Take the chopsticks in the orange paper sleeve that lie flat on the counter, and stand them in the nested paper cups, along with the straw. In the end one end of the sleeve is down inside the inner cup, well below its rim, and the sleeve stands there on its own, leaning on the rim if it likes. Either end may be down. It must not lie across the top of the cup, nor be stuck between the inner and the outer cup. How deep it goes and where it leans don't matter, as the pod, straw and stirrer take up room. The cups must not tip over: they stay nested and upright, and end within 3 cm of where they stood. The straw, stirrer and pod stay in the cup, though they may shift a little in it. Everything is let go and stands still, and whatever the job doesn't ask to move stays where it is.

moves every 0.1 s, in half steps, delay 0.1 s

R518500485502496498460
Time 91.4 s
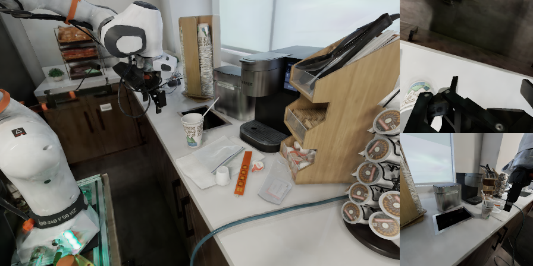C530 R448577436482595524436470570088e382474337

R534500470503494493460
R555502451506490489460
R573504434506486487465
R567504433506486487475
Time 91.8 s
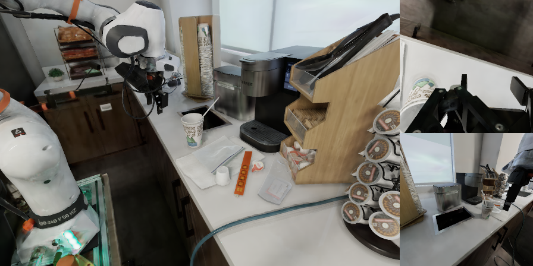C530 R453576432484595526433470568056e382474337

R566506429506486485484
R566508427507484483494
R567508423507484483500
R568510419507482483500
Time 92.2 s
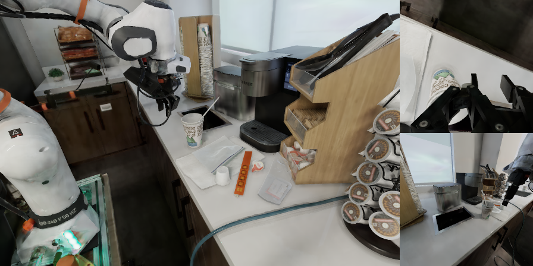C530 R464577423487595528427472562040e383474336

R568510419507482483500
R566512419507482481500
R567514421507484481500
R567516423507484483500
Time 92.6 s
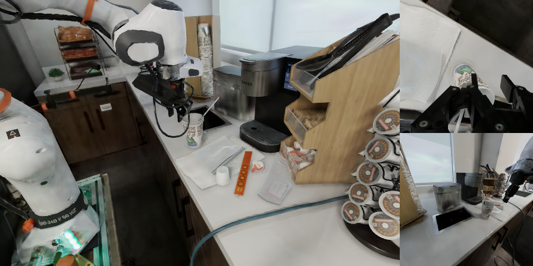C530 R475578413492595531421475556040e384474335

R567518423507482483500
R569522423505482483500
R571526422505482483500
R571526424505482483500
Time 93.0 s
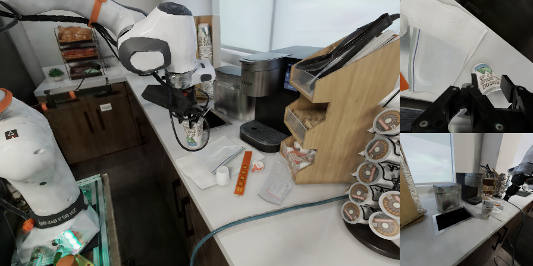C530 R485580402497593536415478549040e386474334

R574528426505482483500
R576528428503482483500
R578528431506482485500
R577530435506482485500
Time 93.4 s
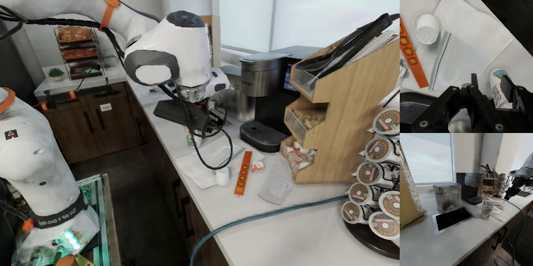C530 R495584391501593538410484542040e391474334

R578532439508484485500
R578536443508484485500
R577542450508482485500
R579546449507482483500
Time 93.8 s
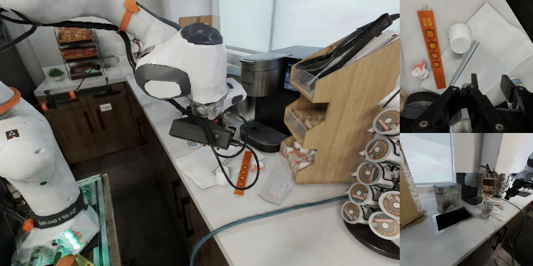C530 R505589381504591542407488534040e399473337

R578550452507482483500
R560538467504486487500
R554538471502488488500
R549538478502488490500
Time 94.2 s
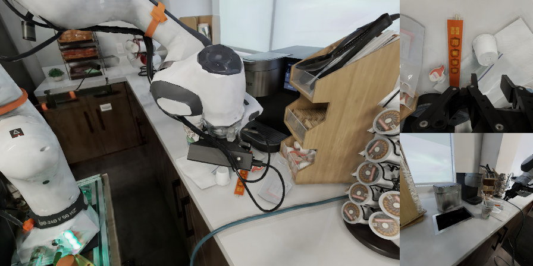C530 R513595375507589545404493528040e409473342

R546536481504488489500
R542536481503490491500
R532528485503490493500
R525522492501492494500
